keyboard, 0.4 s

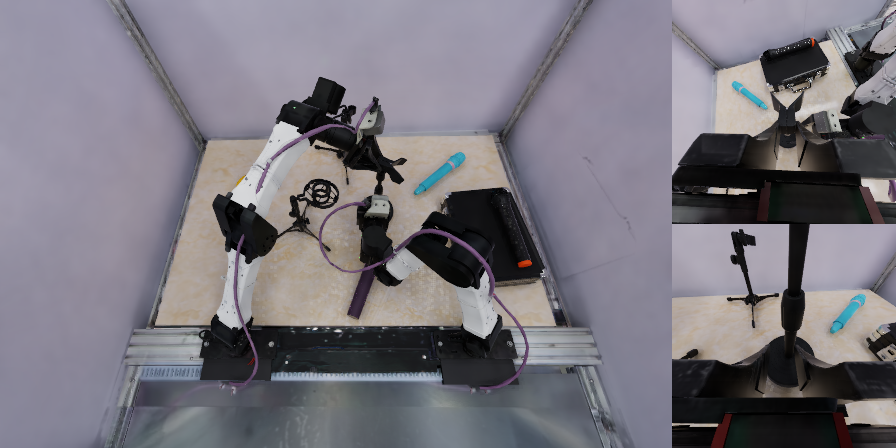R 83 768 490, 11 1 99, 99 0 -11, 38. L 85 577 493, 90 39 -17, -23 9 -97, 26. Camera 862, -3 87 49, 100 4 0

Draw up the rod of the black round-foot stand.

R> z3 L> d2 r5 w2 i1 l1 x26
